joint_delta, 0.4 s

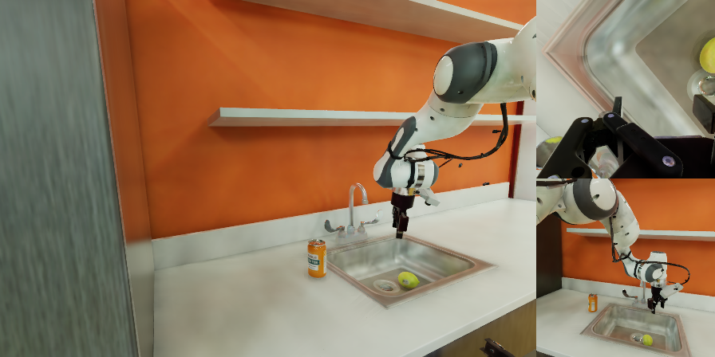R joints -29 43 -1 -94 5 149 -87, 645 -368 170, 21 -8 -98, -75 62 -21, 74. Camera -45 454 522, 91 -39 -13, -40 -92 -4

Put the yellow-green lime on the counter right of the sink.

R535462465377503530597512
